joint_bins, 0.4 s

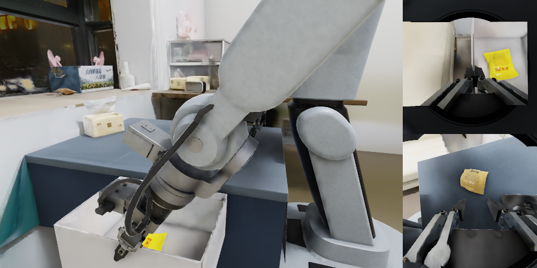R joints -14 34 -78 132 49 -23 22, 222 39 33, 28 67 -69, 92 -38 0, 50. L joints 20 3 63 -100 -88 2 -8, 365 524 -46, 56 1 -83, 1 -100 0, 3. Camera 132 790 272, 28 -92 -28, -96 -29 0

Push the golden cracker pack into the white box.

122 143 129 115 129 130 135 127 128 128 128 128 128 128 128 0
